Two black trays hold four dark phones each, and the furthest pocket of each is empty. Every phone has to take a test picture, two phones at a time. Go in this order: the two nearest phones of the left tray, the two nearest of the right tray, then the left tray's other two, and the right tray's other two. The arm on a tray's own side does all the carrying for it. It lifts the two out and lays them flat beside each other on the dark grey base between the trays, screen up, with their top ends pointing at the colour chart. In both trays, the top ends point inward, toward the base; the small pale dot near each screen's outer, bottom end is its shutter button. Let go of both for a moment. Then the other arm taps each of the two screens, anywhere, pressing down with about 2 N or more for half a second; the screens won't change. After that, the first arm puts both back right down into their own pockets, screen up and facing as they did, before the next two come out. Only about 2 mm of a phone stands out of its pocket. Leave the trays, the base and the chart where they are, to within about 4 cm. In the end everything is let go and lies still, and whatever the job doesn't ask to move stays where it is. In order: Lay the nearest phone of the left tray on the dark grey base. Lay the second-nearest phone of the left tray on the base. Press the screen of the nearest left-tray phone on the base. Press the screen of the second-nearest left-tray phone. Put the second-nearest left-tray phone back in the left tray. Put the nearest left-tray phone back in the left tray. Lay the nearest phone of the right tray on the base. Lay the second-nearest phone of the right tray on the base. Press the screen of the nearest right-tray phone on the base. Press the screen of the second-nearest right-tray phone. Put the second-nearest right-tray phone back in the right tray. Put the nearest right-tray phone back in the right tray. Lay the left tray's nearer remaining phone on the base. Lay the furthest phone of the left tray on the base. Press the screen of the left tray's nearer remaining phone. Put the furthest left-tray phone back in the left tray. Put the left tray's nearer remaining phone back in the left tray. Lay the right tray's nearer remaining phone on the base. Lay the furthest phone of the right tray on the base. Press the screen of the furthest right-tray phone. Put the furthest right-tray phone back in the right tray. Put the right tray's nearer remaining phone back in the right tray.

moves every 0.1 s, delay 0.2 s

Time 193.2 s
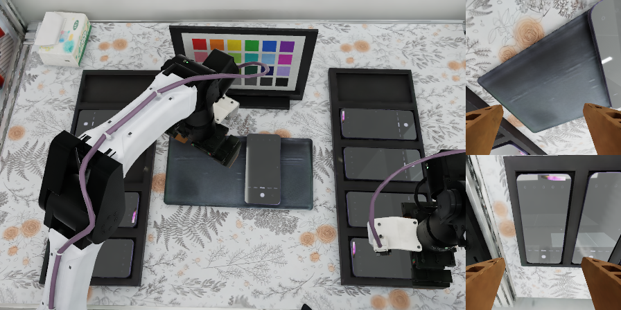C565 R578696289501600497504503600087 L477703344500600499584499446091

L474484510506522496500
L470484511506523497500
L468485512506525497500
L474485510506522497500
L469485512506523497500
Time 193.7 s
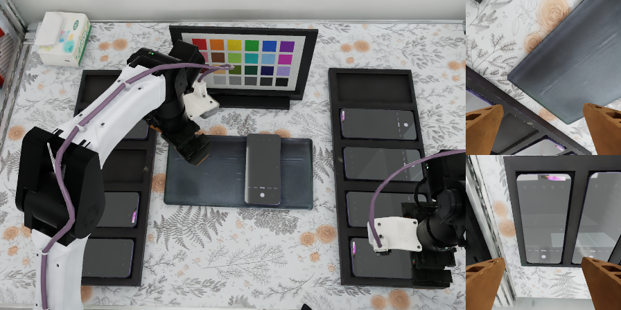C565 R578696289501600497504503600087 L465702347500600498569499428091

L467485512506526498500
L473485510506522498500
L470484512506524498500
L467485513506526498500
L473485512506522498500
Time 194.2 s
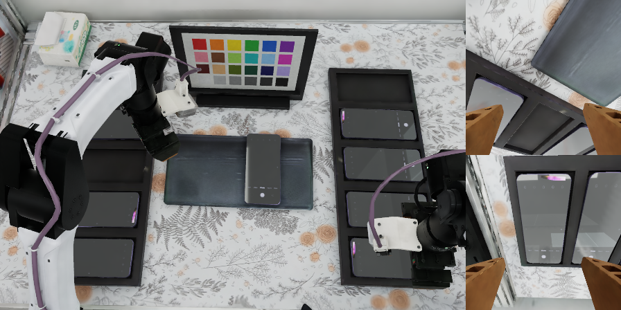C565 R578696289501600497504503600087 L452702352500600498551498414091

L469485515506523499500
L468486518506525499500
L474487517506522499500
L470493518504523500500
L471501516501524501500
